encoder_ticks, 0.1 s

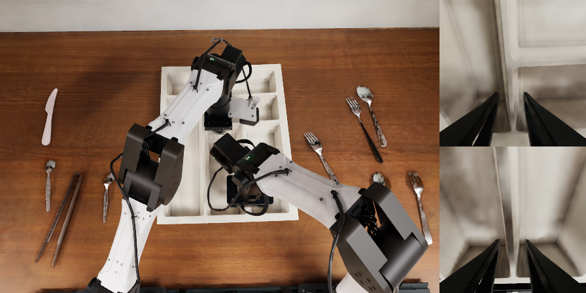R joints 42 103 64 -51 0 43, 229 -43 35, -1 -1 -100, -3 -100 1, 41. L joints -28 141 126 -72 3 65, 430 18 34, -2 -6 -100, -100 4 2, 41. Camera 30 35 886, 37 -2 -93, -2 -100 1
2526,3221,2773,1468,2053,2541,41,1729,3655,3487,1224,2079,2787,41

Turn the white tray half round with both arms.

2533,3216,2772,1471,2049,2551,42,1729,3654,3487,1223,2085,2789,42
